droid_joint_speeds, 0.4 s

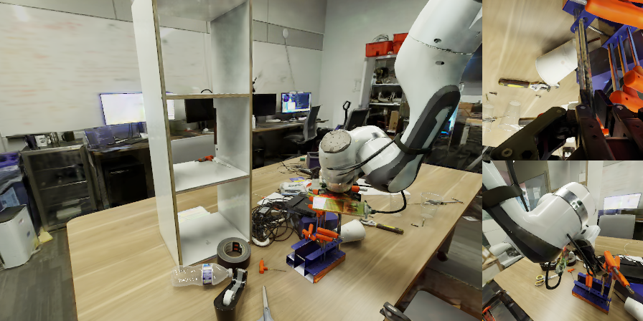R joints -42 13 16 -138 -95 154 122, 476 -273 235, 23 -56 -80, 89 45 -6, 8. Camera 75 429 627, 78 -55 -29, -58 -81 -1

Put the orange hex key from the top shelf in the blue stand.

[-0.01, 0.09, -0.01, 0.10, 0.08, 0.01, -0.11, 1.00]
